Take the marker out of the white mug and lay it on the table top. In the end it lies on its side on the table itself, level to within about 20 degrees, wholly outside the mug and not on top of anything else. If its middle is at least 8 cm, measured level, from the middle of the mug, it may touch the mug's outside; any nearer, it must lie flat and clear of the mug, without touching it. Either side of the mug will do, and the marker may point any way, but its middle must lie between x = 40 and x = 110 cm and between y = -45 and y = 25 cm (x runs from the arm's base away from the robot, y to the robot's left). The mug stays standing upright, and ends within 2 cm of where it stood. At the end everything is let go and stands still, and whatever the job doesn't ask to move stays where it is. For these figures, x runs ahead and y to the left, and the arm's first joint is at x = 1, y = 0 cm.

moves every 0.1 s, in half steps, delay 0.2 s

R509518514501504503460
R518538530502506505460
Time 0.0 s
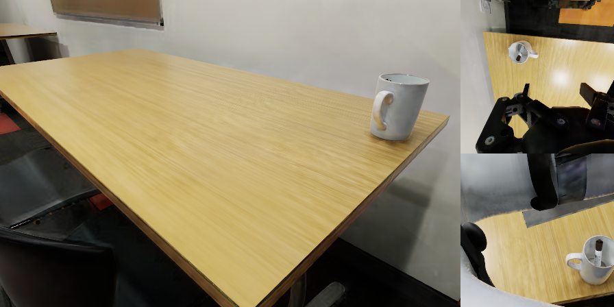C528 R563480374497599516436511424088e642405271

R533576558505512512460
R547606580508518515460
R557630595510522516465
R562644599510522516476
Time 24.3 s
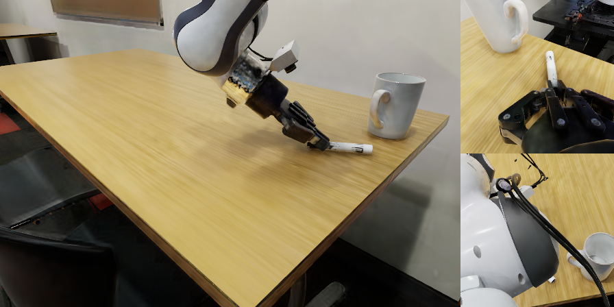C528 R545567383578559481477500403016e562458327

R503494495
R503496495
R503494495
R503494495
R503494495
R502496496
R502496496
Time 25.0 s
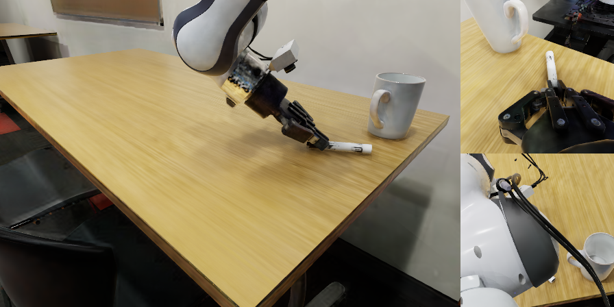C528 R545567382578559481476500403016e562458327

R501496498
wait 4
R501498498500500500540
R501498498500500500540
R501494498500500500540
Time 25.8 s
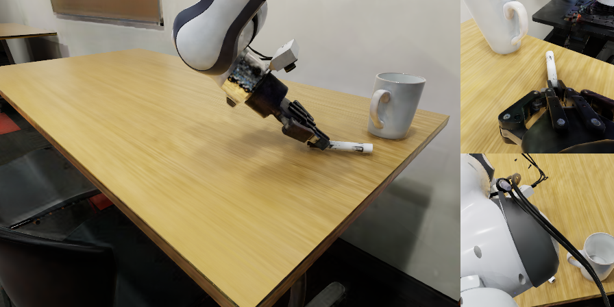C528 R545567382578559480476500403016e562458327

R501488498500500500540
R501466498501500507540
R501446498503500513540
R504414497507500526533
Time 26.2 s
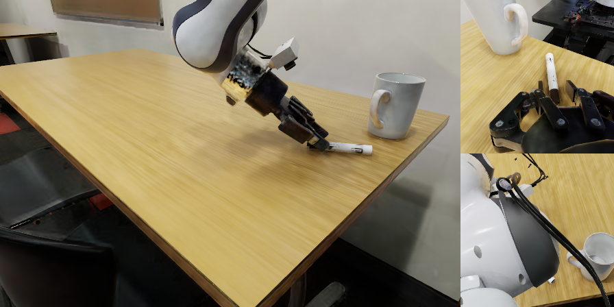C528 R545565382578559480476500403055e563456327

R504394497509498539524
R506390496510498546514
R512394490510498550505
R514422485506498541500
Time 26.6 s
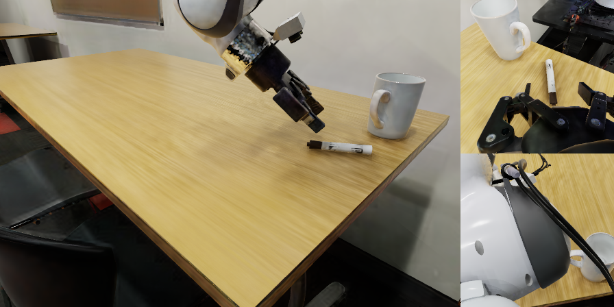C528 R543552384570569483475501403089e568443324

R515450480503496533500
R512484481500496522500
R506508485497496514500
R501520489497496510500
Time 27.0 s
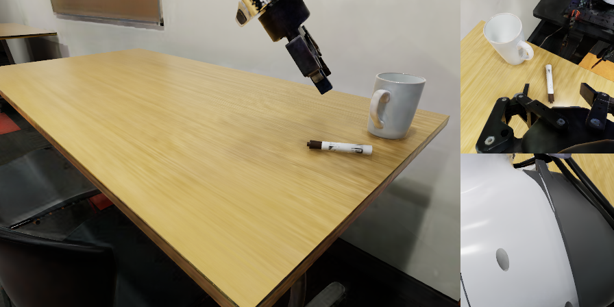C528 R545539384558580486475502403089e578428319

R498522495498496508500
R496520498498498508500
R495516502498498508500
R497510501496498507500
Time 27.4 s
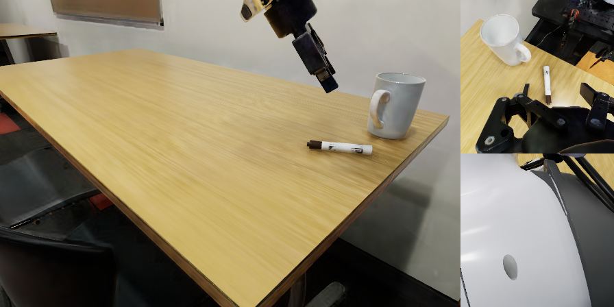C528 R545540382557581487475502403089e581425318

R497504501
hold
hold
hold
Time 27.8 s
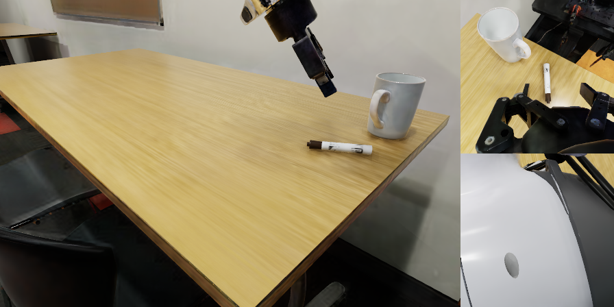C528 R545541382555582486476500403089e581425318

hold
hold
hold
hold
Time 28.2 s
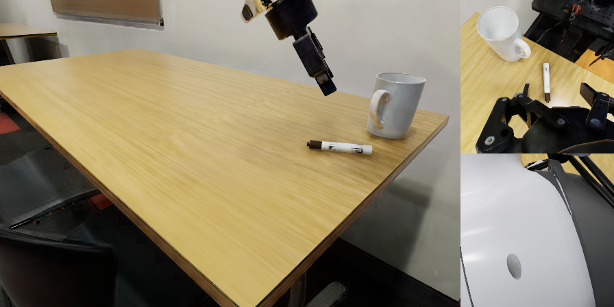C528 R545541382555583486476499403089e581425318

hold
hold
hold
hold
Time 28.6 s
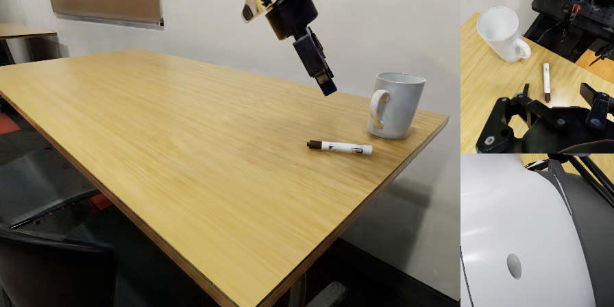C528 R545541382555582486476499403089e581425318

hold
hold
hold
hold
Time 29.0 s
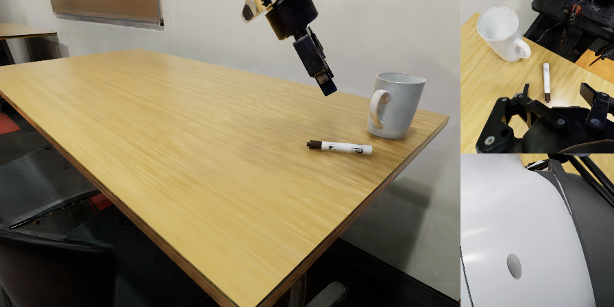C528 R545541382555582486476499403089e581425318

hold
hold
hold
hold
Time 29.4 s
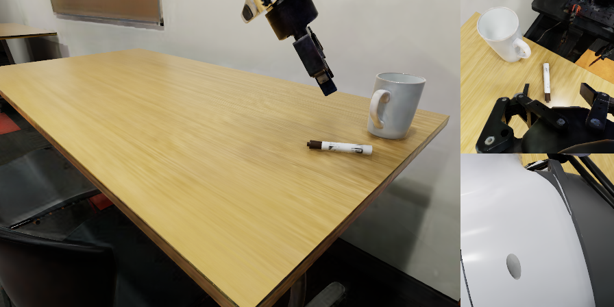C528 R545541382555582486476499403089e581425318

done
